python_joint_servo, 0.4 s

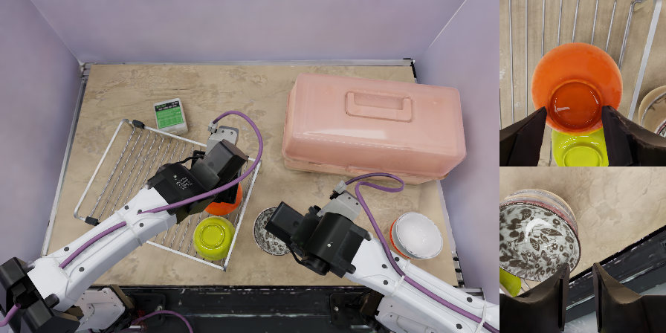R joints 56 77 65 -75 20 94, 148 -130 151, 29 -15 -95, -62 -78 -6, 23. L joints -46 93 79 -50 -18 -30, 281 69 158, 49 -7 -87, -19 -98 -3, 55. Camera 79 -16 847, 34 1 -94, 0 -100 -1
right.servo_j([0.970, 1.343, 1.139, -1.309, 0.347, 1.641])
right.gripper.move(0.023)
left.servo_j([-0.797, 1.631, 1.377, -0.868, -0.321, -0.525])
left.gripper.move(0.055)

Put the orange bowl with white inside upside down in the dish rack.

right.servo_j([0.968, 1.275, 0.952, -1.097, 0.321, 1.632])
right.gripper.move(0.024)
left.servo_j([-0.851, 1.685, 1.296, -0.734, -0.344, -0.587])
left.gripper.move(0.038)
